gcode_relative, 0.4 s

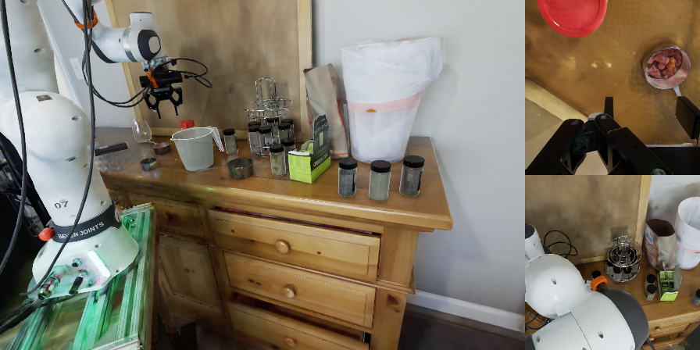R 199 537 152, -2 21 -98, -100 -2 2, 60. Camera 238 -591 373, 24 86 -44, 94 -32 -11

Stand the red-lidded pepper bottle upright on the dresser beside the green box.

G91 G1 X36.6 Y-33.7 Z18.6 A6.4 B-0.5 C-10.3 S73.9
